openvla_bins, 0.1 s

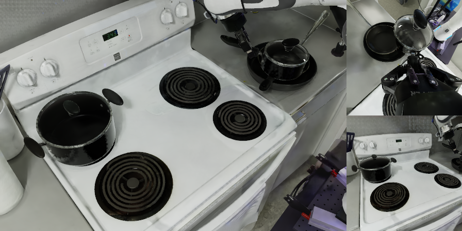R 270 -220 1165, 53 68 51, -6 63 -77, 25. Camera 895, 0 -67 -75

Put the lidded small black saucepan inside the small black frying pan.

136 125 140 128 117 115 1
